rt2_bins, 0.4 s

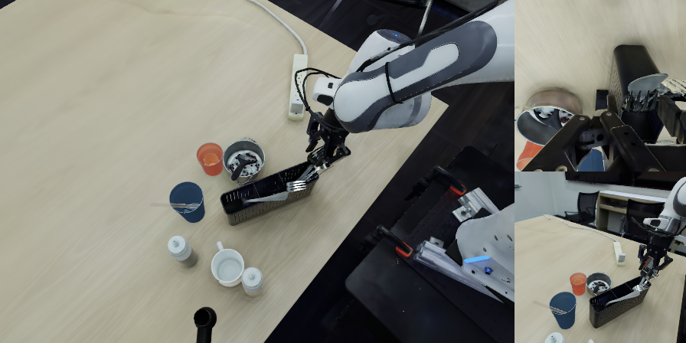R 441 157 141, 7 34 -94, -96 29 4, 45. Camera 237 549 894, 33 -30 -90, -69 -73 -1

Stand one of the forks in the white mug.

0 128 128 128 127 128 128 254
